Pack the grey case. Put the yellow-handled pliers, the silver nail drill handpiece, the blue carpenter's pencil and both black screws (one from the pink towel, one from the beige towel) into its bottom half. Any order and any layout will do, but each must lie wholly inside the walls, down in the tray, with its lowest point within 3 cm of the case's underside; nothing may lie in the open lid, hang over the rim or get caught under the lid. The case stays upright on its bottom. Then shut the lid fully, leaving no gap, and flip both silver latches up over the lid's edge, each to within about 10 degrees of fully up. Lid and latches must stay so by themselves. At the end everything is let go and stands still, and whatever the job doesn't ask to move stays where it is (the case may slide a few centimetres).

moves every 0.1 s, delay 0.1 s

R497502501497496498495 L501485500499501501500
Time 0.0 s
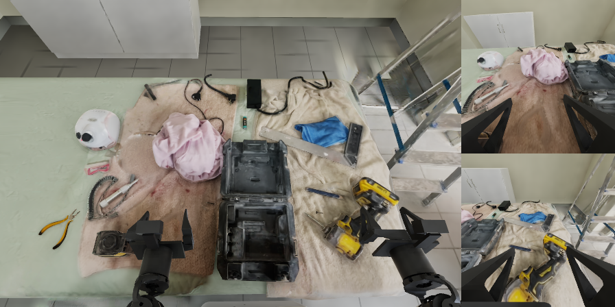C564 R590634281502535594600499498089e582625121 L461639279497538592600501503089e471625121

R496505501494491495495 L502472500498502501500
R497503502494490494500 L502463502500503501500
R498503502493488492494 L504479505498509504495
R495504502491486492495 L506499506494514507495
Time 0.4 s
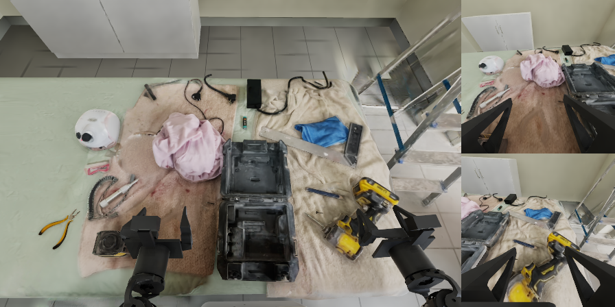C564 R587636281493542591599495510083e590625124 L462630280501540592600503498088e467625123

R495504503491485491492 L505508507492517509492
R496503504492485490495 L505508507492517510495
R495505504492485490492 L506507507493517510493
R496505504491485490494 L506507507493517510500
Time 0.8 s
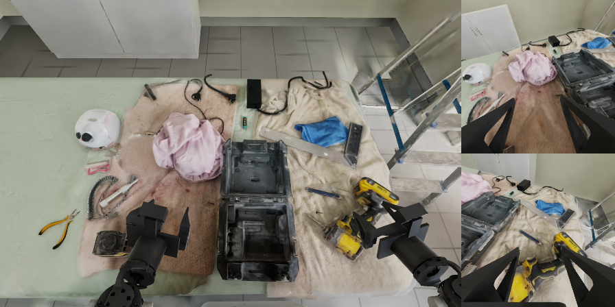C564 R583638281479554582594487532072e608625130 L465631282517549586596512475078e448625129

R498506504491485491492 L504508507492517510493e440489530
R498504505491485491495 L504508508492517510495e441486533
R499505505491486490492 L505508508492518510493e442483537
R499504505492485490494 L505508508492518510495e444480540
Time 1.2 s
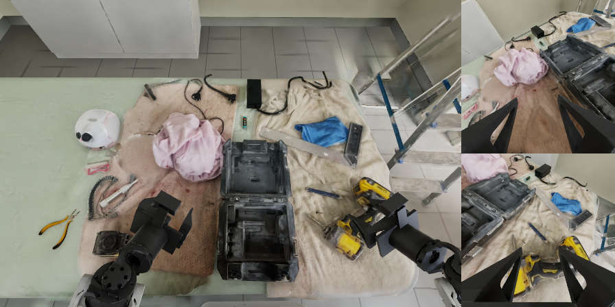C564 R579640282468567568583484554062e626621142 L469635284529559575586519452068e428621139

R500504506492485490492 L504507509492518510493e446477543
R501505506492486490495 L503507509492519511495e450475546
R501503507492486490492 L502506510492519511493e454473548
R502503507492486490495 L500505511493518511500e459473549
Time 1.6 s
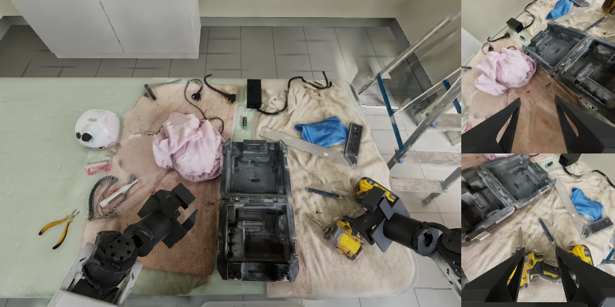C564 R574643282462578550566485573051e642614158 L474638285539571559568520430059e410614154

R502502508492486490492 L499504512494517511493
R503501510493486490494 L499503513495516510495
R501501510492485490492e523473551 L501503513494517510493
R500502510491484489495e518473553 L501503513494517510500e484478548
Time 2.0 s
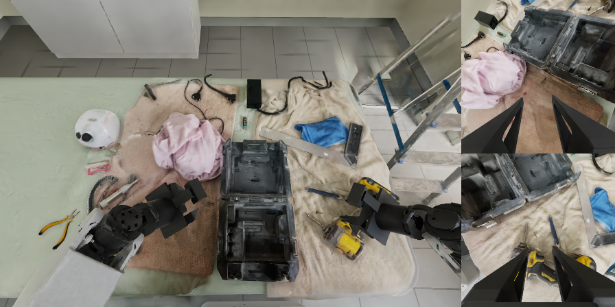C564 R572645282462587533548488587040e652606174 L475642287542581541547520414049e398605171

R500503510491483489492e514473555 L503503513493518510493e489480549
R499503510490481488494e510474558 L504504513493520511495e494481551
R499503510489479487492e505474560 L504504514493521511493e498483553
R499503511488478487495e500475563 L503504515492522512500e502484554
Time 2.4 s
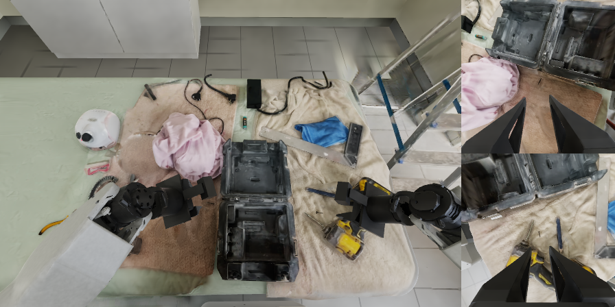C564 R569647282466592518533493594029e655601187 L478644288541587526527515405039e395600184

R501501511491483489500e499481549 L503504515492522512493e506486553
R504499510493488491500e498486536 L504503515493521511495e509489549
R505497510497493494500e498491523 L504502515493518510500e511491544
R504496511500498497500 L504500515494516509495e512493540
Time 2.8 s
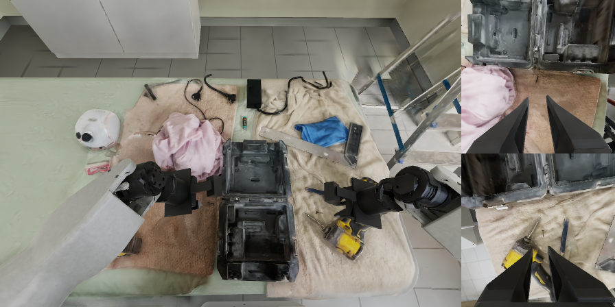C564 R568648283472596504516501599026e655596199 L479647290535593509505508400031e396596197

R504499505 L507499513495515507495e513495535
R502503500 L507499513497512506500
R502503499 L505499510499506503500
R502502500 L503498506
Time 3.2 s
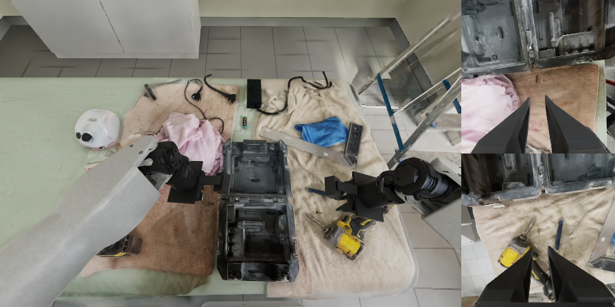C564 R569647285474596504515500599026e655595202 L480648293526597497485501401026e400594208

R501502500e498504496
R501502499e498504496
R499502498
hold
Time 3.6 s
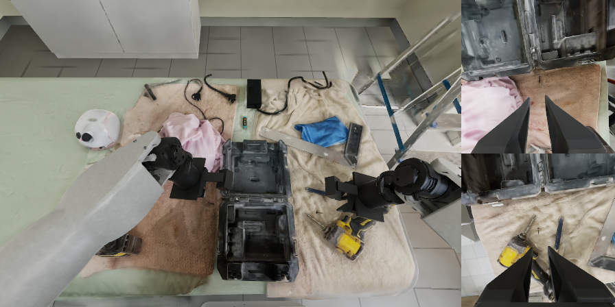C564 R570647285475597504515500599026e655596201 L481647294526596497484501401026e401594210

hold
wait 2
L503513498500502503500
L506525496501503505500
L508531495501504506500
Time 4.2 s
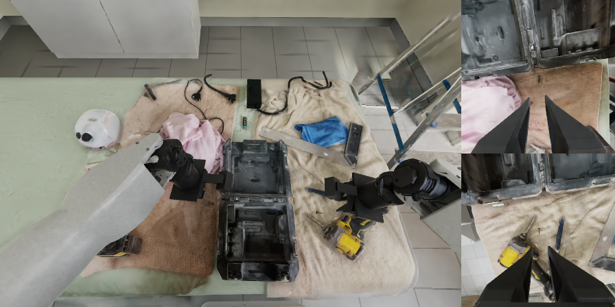C564 R570648285475597504515500599026e654596201 L481650294523597497483501401026e402595210

L511529495501504505500
L507517499501502503500
L505514500501502502500
L504515501501502503500
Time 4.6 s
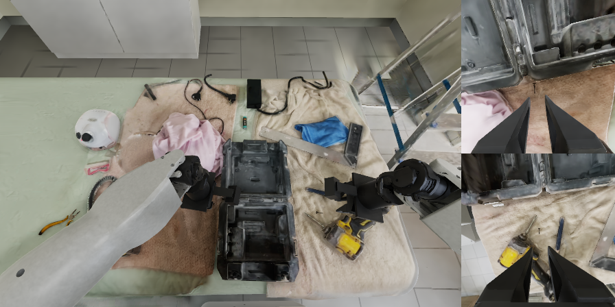C564 R569648285475597504515500599026e654596201 L484661291516599496479499402026e405598211

L503514500
L504512500
L505511501
L503508501
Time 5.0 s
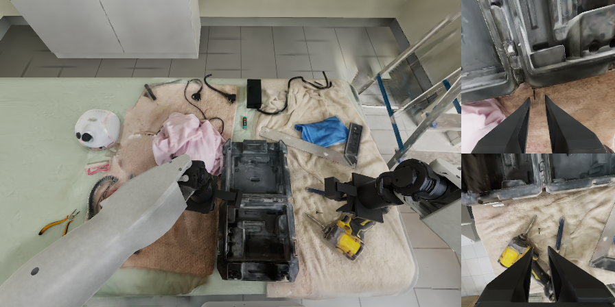C564 R569648285474597504515500599026e654596201 L484666291514599496478499403026e407599211

L501506500
L501507499
L502508499
L502509499
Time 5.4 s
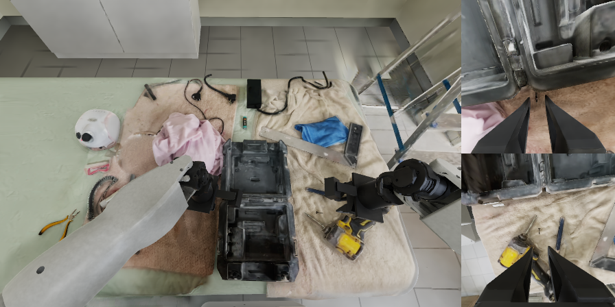C564 R569648285474597504515500599026e654596201 L485669292514599497478500402026e408600211

L502508500
L501508500
L501505500501500500495
L501505500501500500495
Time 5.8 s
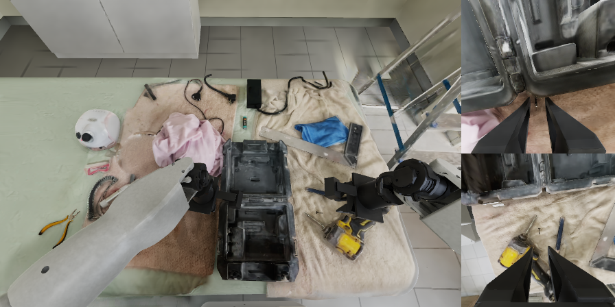C564 R569648285474597504515500599026e654596201 L485670292514599497478500402024e409601211

L501505499501500500490
L501505499501500500490
L501505498500500500491
L501505498500500500494
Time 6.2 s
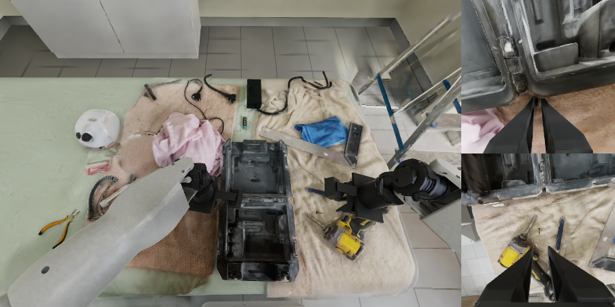C564 R569648285474597504515500599026e654596201 L485670292514599497478500402011e409601211

L501505498500500500495
L501505497500500500495
L501504497500500500495
L501505497500500501495
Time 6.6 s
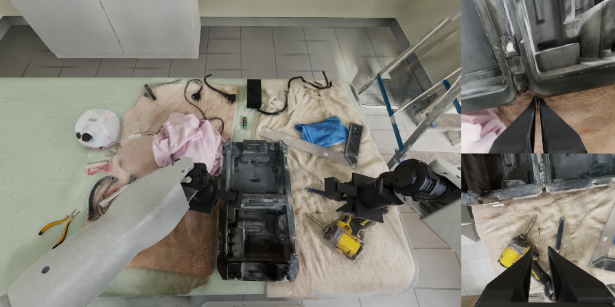C564 R569648285474597504515500599026e654596201 L485670292514599498478501402006e409601211

L501505497500501501505
L501504497
L501504497
L501505497
L501505497
L501504497
L501504497
L501505497
L501505497
L501504497
R497509500 L501490497
R493517501500499500500 L501475497
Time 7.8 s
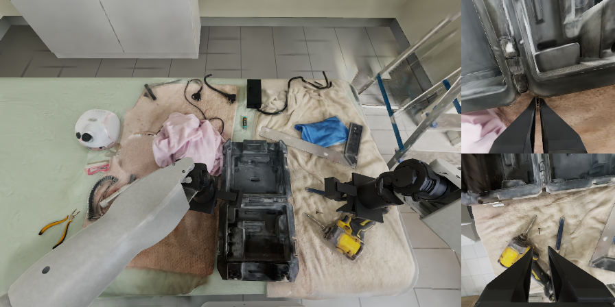C564 R569648285474597504515500599026e654597201 L485670292514599498478501403006e409601211

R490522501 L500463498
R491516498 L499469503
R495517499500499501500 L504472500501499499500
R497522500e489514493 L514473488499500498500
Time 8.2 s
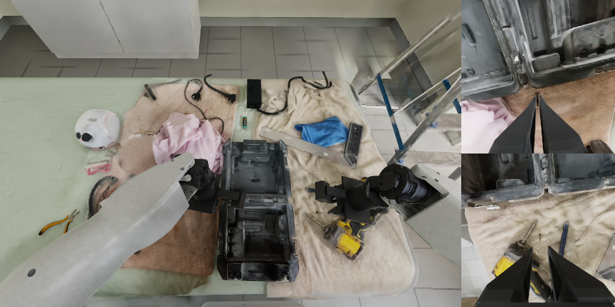C564 R566654285474596503514500599026e651600201 L486661291514599498477501403003e406599212

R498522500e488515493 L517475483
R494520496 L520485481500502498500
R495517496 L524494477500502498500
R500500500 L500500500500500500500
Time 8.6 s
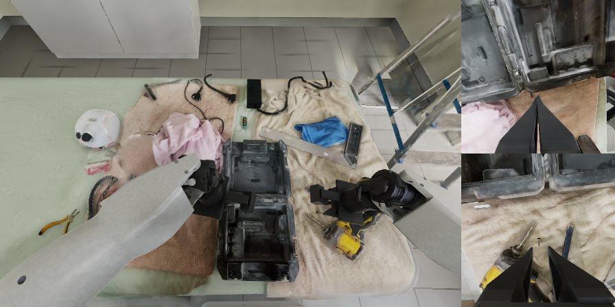C564 R566662285474596504513500599026e648604199 L493654285516599497476500403000e406598212

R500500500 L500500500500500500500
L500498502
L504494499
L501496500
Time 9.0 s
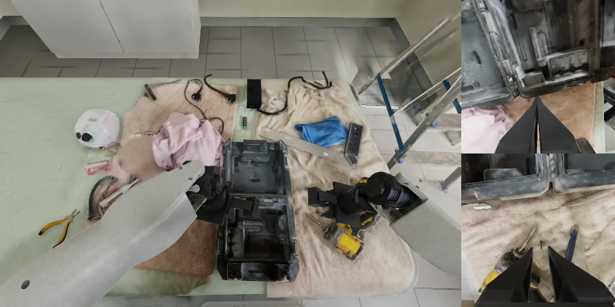C564 R565663284473596503513501599026e647605199 L494655283515599496475500403000e406598211

L501497501
L501497501
L493499509500495495511
L487502514499492491511
L483506514498492491506
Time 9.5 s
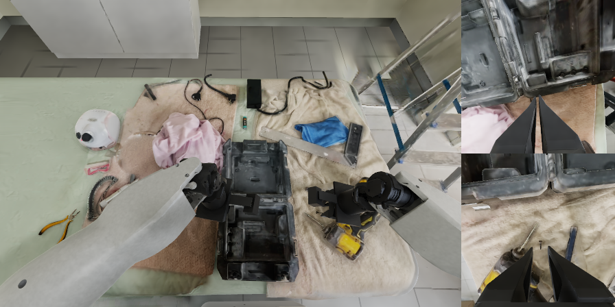C564 R565663285474596503513500599026e647605199 L494653286522598497479502402007e406599211

L486510504498496496500
L492508501498497496512
L494503505499496495512
L493502507499496495506
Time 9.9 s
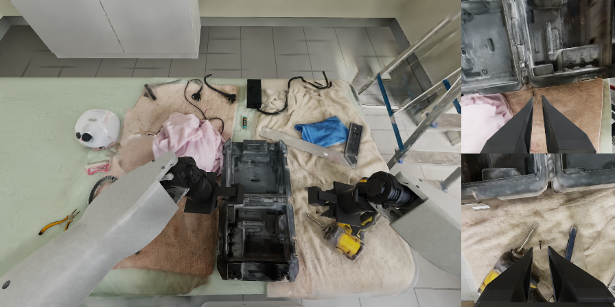C564 R565663285474596503513500599026e647605199 L489655289529596497487501401018e404599207

L493504505500497497500
L495504503499497497500
L495503503499497497500
L494503505499497497500
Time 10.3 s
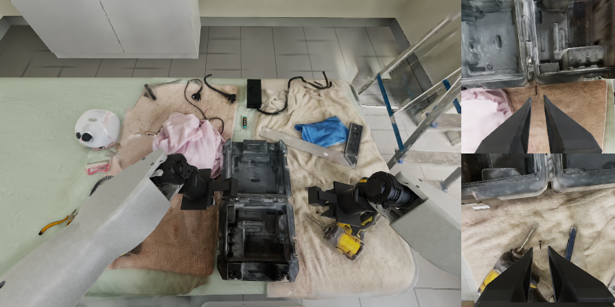C564 R565663285474596503513500599026e647605199 L487656291534594498492501400021e404600205

L495503504500498497500
L497502502
L499502500
hold
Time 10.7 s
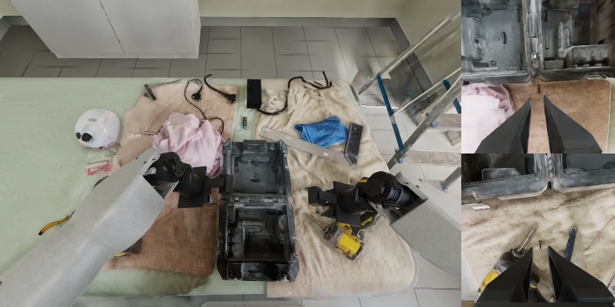C564 R565663285474596503513500599026e647605199 L485656293537593499495501400021e404601204

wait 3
L504511498499501499500
L507521497499501498500
L506518497
L509517495
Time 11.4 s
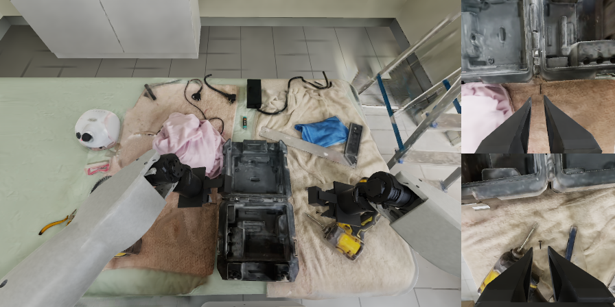C564 R565663285474596503513500599026e647605199 L485660293538592499494501400021e405602204

L507515498500501499500
L505510500
L504509499
L504509500
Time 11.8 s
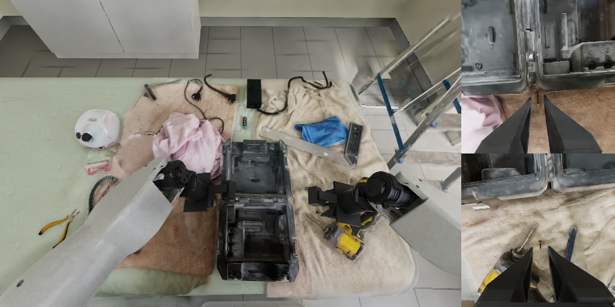C564 R565663285474596503513500599026e647605199 L488665292540592498493501400021e407604203

L504508500
L504507499
L502506499
L502507500
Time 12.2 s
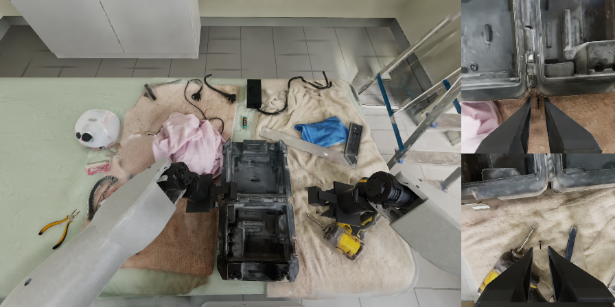C564 R565663285474596503513500599026e647605199 L489668292540592498493501400021e408605203

L502508499
L503508499
L503507499
L502505500500500500495
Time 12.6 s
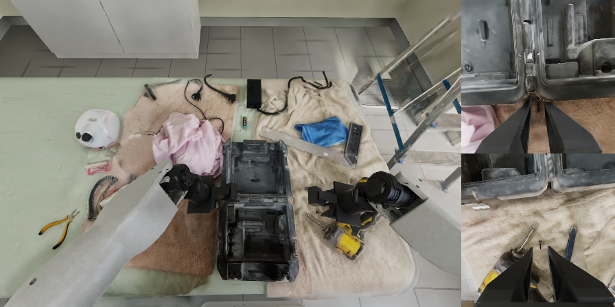C564 R565663285474596503513500599026e647605199 L489670292540592498493501400021e409606203

L502505499500500500495
L502505499500500500491
L502505497500501501492
L502505496499501501494
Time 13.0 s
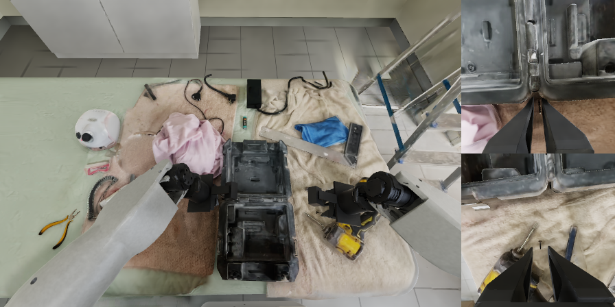C564 R565663285474596503513500599026e647605199 L489670293540592500494502400011e409606203

L501505494499501500495
L501504494499500500495
L501505494499500500495
L501505494498501500505
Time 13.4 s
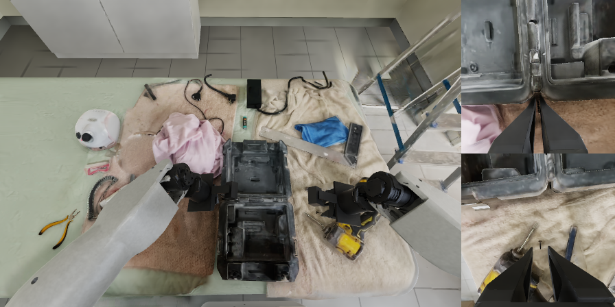C564 R565663285474596503513500599026e647605199 L490670294540592500494503400007e410606203

L501504494
L501505494
L501504495
L501504495
L501504495
L501504495
L501504495
L501504495
L501504495
R500488500500499499500 L493482495
R500477500 L486460495
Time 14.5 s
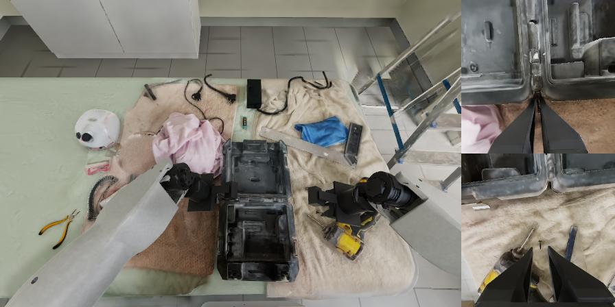C564 R565662285474596503513500599026e647604199 L490670293540592499493502400007e409606203

R500486503501499497500 L494453493501501502500
R501505505501499496500 L501458496504501504500
R500517501500499496500e490509500 L512465493503503503500
R498517498e489512495 L522479485501505502500
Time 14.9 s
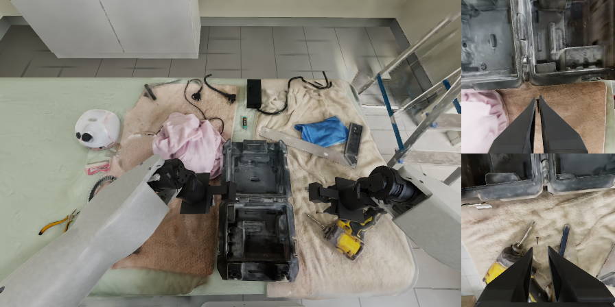C564 R566659287478598504513499599026e648603202 L488656288537593497491500400007e404601203

R493516495 L524490481501505503500
R495515496 L527495479502505504500
R498510498 L521494486502504502500
R498508498 L521493487501504502500
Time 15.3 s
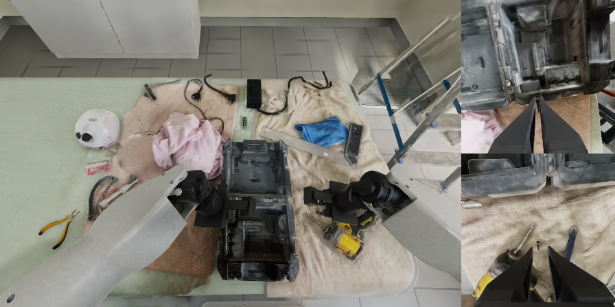C564 R565665286479598503512499599026e644606200 L498655278532595494484499401007e405601204

R497508499 L522492487502504503500
R496509499e490511494 L527493481502505503500
R497507498e490511493 L520493487502504502500e510507503
R495507495 L521493487502504502500e511507504
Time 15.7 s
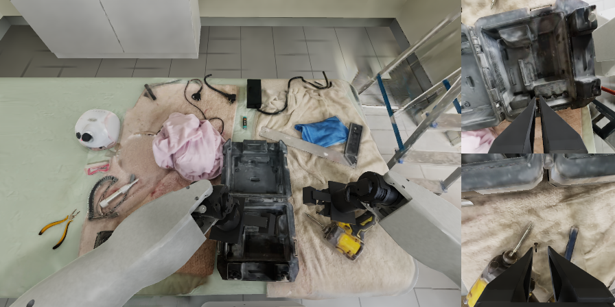C564 R565667287480598505513498599026e643608199 L506654270527596492478498403007e408603206

R496507495 L524494485502504503500
R498506497 L529495477501505503500
R498504498 L522493488502503501500
R497505497e492508494 L512503498502502500500
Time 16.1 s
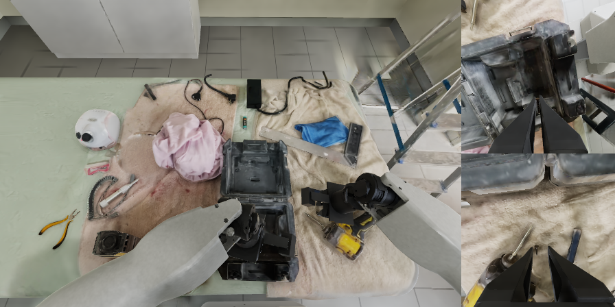C564 R565669287479598504513499599026e641610198 L515655261522597490472497404007e412606208

R497506498e490510493 L506514503
R495507495 L502518502
R495507495 L502515500
R498505497 L502512501
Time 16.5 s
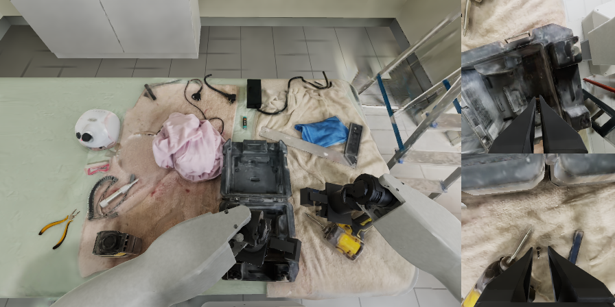C564 R564670287479598504513499599026e639612197 L517659260521597491471498404007e414608207

R498506497 L501509505
R498506497e492508494 L500508505
R498507497e491509493 L501506504e506507494
R497508495 L501503503e506507494
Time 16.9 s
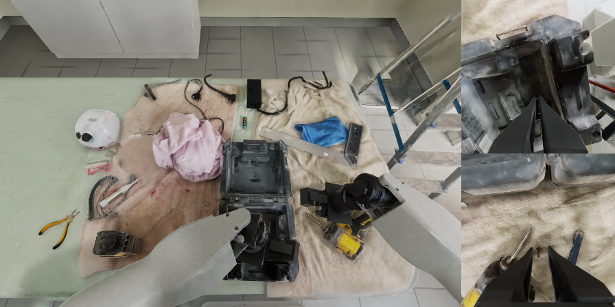C564 R564670287479598503512499599026e638613196 L517664261521597491471498404007e415609206

R498507497500499500495 L502503501
R498507497500499500495 L501504502
R498507497500499500490 L500505504
R498506498501500499490e491508493 L500503504
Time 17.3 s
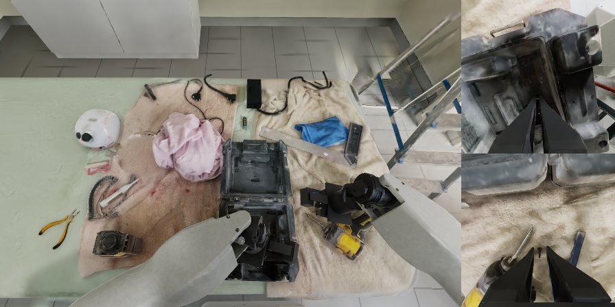C564 R564670286478598502512500599020e637614196 L517666260521597491471498404007e417611204

R499507500501500499491e491508493 L500500504
R498508500502500499493 L501498505
R499506502502499500495 L501497505
R499506503503499500495 L501497505
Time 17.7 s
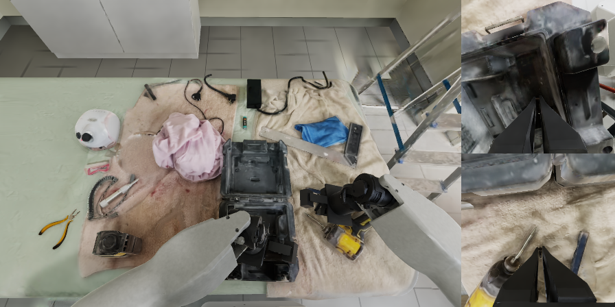C564 R564670285478598501512502599007e635615194 L517668260521597491471497404007e417612203

R499507502502500499495 L500497503
R499507501502500499495 L500498502
R499506502502500499505
R499506502
R499506502
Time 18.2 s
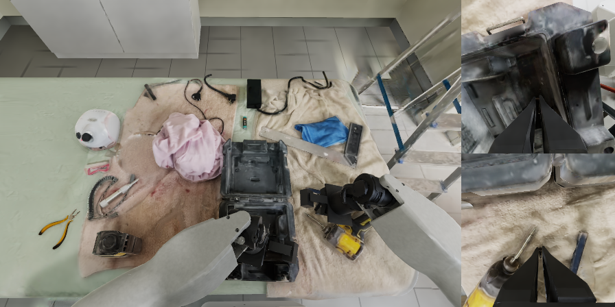C564 R564670286478598501512501599006e635615194 L517668260521597491471498404007e417612203

R499506502
R500506502 L500500501500500501514
R499506502 L500500501500500501511
R499506502 L500499501500500500506
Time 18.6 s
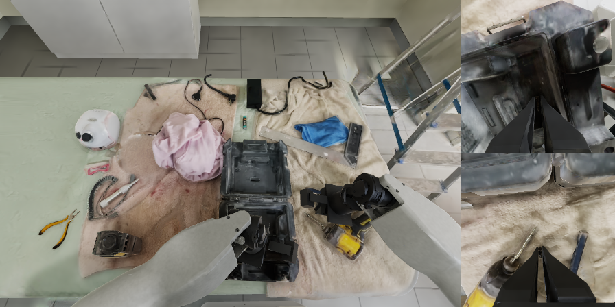C564 R564670286478598501512501599006e635615194 L517667261521597492471498404014e417612203

R499506501
R499506502
R499506502
R500506502
R499506502
R499506502 L499485500
R500506501 L499470500
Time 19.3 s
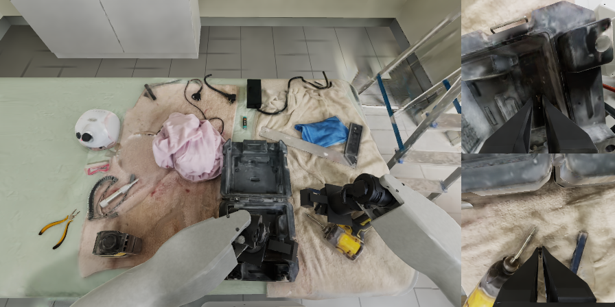C564 R564670286478598501512501599006e635615194 L517667261521597491471498404017e417611204

R499506501 L499460502
R499506502 L497472505
R499506502e491507494 L485481506501496501500
R499506502e490508493 L474482505500493502500
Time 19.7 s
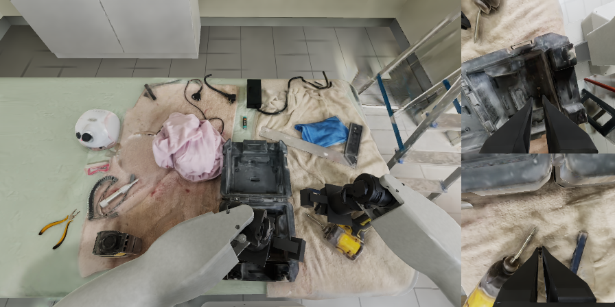C564 R564670286478598501512501599006e635615194 L518654262522597493471499404017e414608207

R499506500 L466481503499492502500
R499491500 L464483505500492502504
R499476500 L463489503500491502500
R500464499 L462493502499491503500
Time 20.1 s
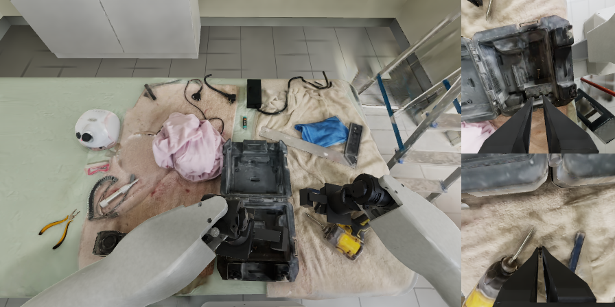C564 R563669286479598503512500599006e633616193 L505647264521598495482499402019e407603205

R501470500 L474498499499494502500
R497474499501498500500 L474496501500494502500
R488477490499496500500 L469492502499492502500
R481474485499495500500 L464491503499491502500
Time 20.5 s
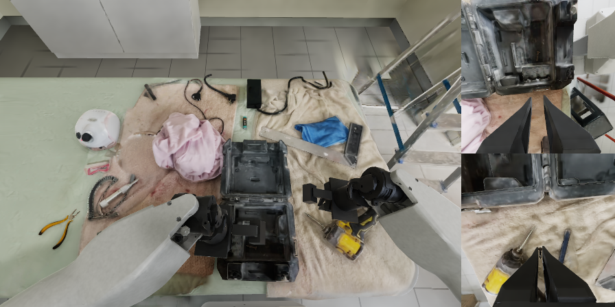C564 R562659285479598503511499599006e636614196 L494645265519598495492497400020e399598200

R488481492500497500500 L471496503500494502500
R484488491500495500500 L473497502500494502506
R477495484499493499500 L471494501499493501506
R468496477499491500500 L465491502499491502500
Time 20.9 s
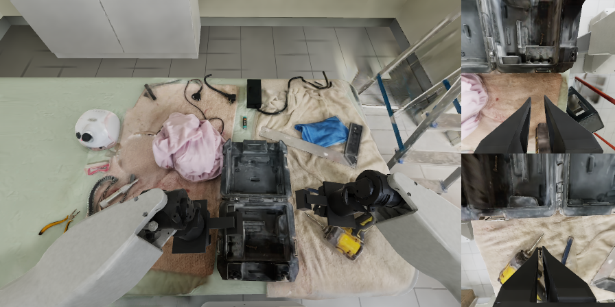C564 R556654281480598502504499600006e636613198 L483642266518598496502496400024e393593196

R475494484499494501500 L471495503500493503500
R477494486500494501500 L475496502500495502500
R474495485500493500500 L476494501500494501500
R469496480500491500500e493500512 L471494501500493502500
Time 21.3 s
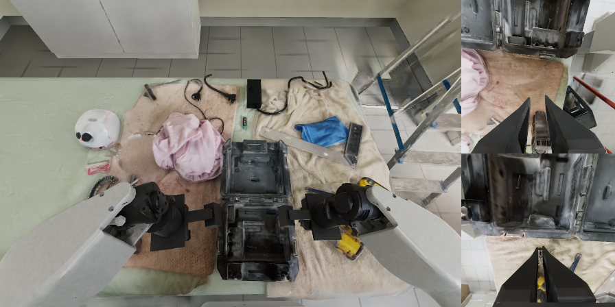C564 R546654274481598500495499600006e633615199 L472638268516599498511496401025e388588192

R476495484499494501500e496498511 L476497501500495502500
R478495487499495500500 L477496501499494502500
R476497487500493500500 L474495502499493501500
R470499481500491500500 L471495502499493502500
